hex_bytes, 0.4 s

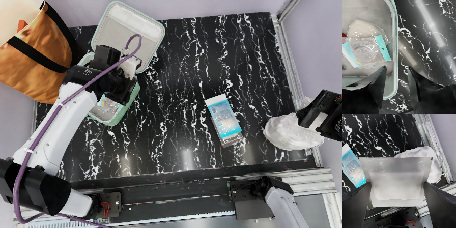R 398 497 105, 21 75 63, 95 0 -31, 85. L -177 647 216, 16 95 28, 87 0 -50, 35. Camera 768, 0 97 23, 100 0 0

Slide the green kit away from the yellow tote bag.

80080080080080080017B75980B8B68157FB7E0978
